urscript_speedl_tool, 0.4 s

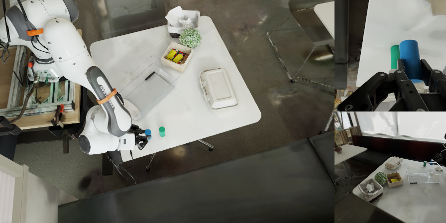R -115 1125 453, 57 72 39, -55 -3 84, 29. Camera 1200, -2 89 45, 100 2 0

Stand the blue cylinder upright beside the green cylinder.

speedl(in_tool([0.007, -0.005, 0.048, 0.00, 0.01, 0.01]), a=5)
rq_move(254)
